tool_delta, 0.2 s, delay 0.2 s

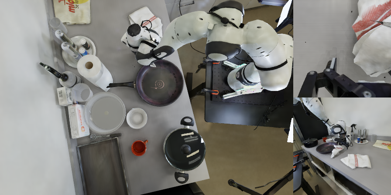R -62 1166 440, 0 100 0, 21 0 -98, 88. Camera 1185, 0 99 13, 100 0 0

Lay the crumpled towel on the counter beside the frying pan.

R501501442500500500499
